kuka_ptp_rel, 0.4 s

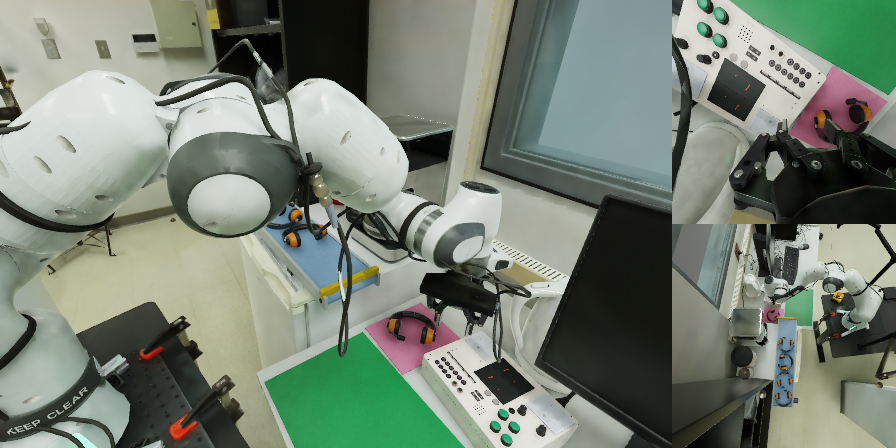R joints -37 55 18 -81 -22 134 -24, 663 -287 120, 2 -3 -100, -26 97 -3, 59. Camera 106 -503 697, 59 64 -50, 73 -68 -1

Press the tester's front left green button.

PTP_REL {A1 -4.77, A2 -1.73, A3 -5.05, A4 -2.76, A5 5.65, A6 2.76, A7 10.23}
GRIP(15.4)
